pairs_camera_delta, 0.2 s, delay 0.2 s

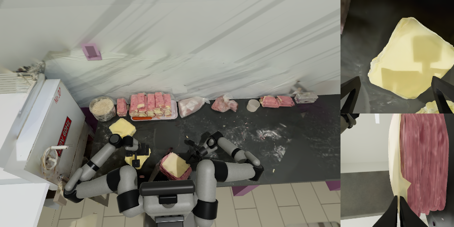R 107 298 1131, -83 52 -18, 13 50 86, 3. L -192 254 1150, 4 54 84, -100 7 0, 89. Camera 1180, -1 -57 -82

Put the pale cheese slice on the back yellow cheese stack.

R: position x=+0 y=-11 z=-19 rotation rx=-0.1 ry=+0.1 rz=-0.1 grip=-3
